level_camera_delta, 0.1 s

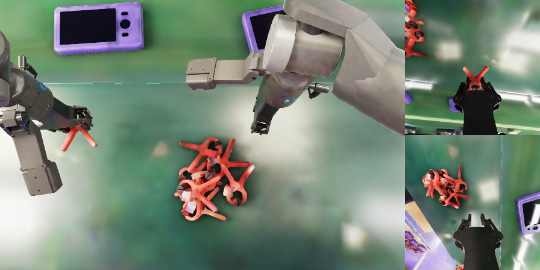R 97 590 132, -4 100 -8, 17 8 98, 28. L -250 605 118, 4 100 -6, -99 3 -14, 33. Camera 696, -1 99 16, 100 1 0

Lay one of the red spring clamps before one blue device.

R471504492498503500499 L468508507501504501485
